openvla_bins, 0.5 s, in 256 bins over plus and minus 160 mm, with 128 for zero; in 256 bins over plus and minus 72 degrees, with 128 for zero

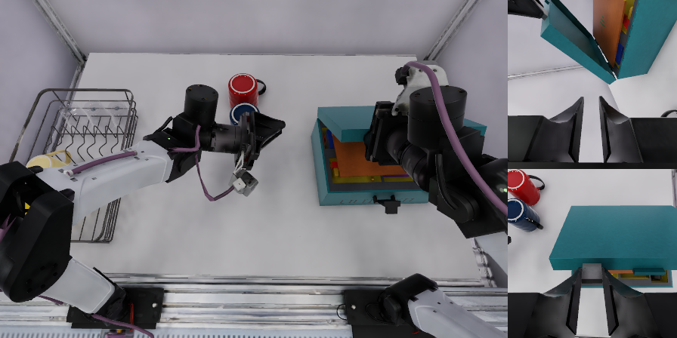R 227 -62 544, -3 -51 86, 100 -3 1, 26. L 53 -83 622, 97 8 24, -25 44 86, 19. Camera 728, 0 -43 -90

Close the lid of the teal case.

129 163 155 123 128 128 30 128 128 128 128 128 128 56
